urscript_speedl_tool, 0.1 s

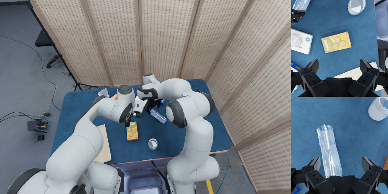R 65 1066 573, 15 90 -41, -80 -13 -59, 85. L -112 886 422, -4 100 1, -11 0 -99, 85. Camera 1163, -1 83 56, 100 1 0

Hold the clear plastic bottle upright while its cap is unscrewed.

speedl(in_tool([-0.018, -0.014, -0.003, 0.15, -0.04, -0.11]), a=5) # right
rq_move(0) # right
speedl(in_tool([0.000, 0.018, -0.007, 0.00, -0.01, 0.05]), a=5) # left
rq_move(1) # left
